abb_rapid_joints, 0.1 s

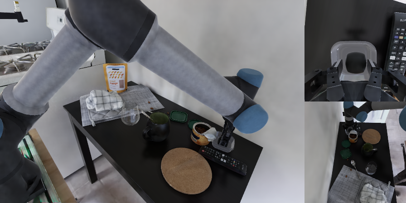R joints -217 -43 76 -123 -90 36, 669 -343 40, 0 0 -100, -96 -29 0, 48. Camera 109 -445 515, 61 58 -54, 71 -70 5
MoveAbsJ [-217.5,-43.2,76.2,-122.9,-89.9,35.8], vmax, fine, tool0;
g_MoveTo 48.2;

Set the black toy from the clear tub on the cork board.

MoveAbsJ [-217.5,-43.2,76.2,-122.9,-89.9,36.0], vmax, fine, tool0;
g_MoveTo 8.3;
